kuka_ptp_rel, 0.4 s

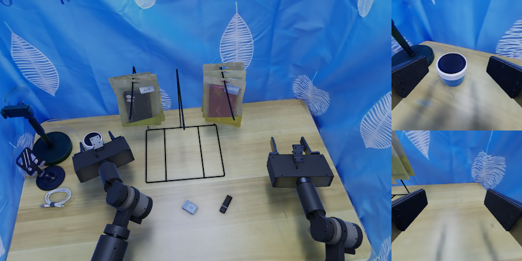R joints -97 100 97 -111 12 29 -21, 575 -287 104, 97 0 -26, 0 -100 0, 85. L joints 53 110 94 56 -116 51 -58, 605 313 80, 80 42 -43, 46 -89 -1, 86. Camera 78 4 867, 58 -1 -81, -1 -100 0

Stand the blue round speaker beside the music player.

R: GRIP(86.0)
L: PTP_REL {A1 -1.58, A2 0.97, A3 -3.90, A4 -2.91, A5 3.99, A6 -0.68, A7 -2.47}
L: GRIP(85.7)
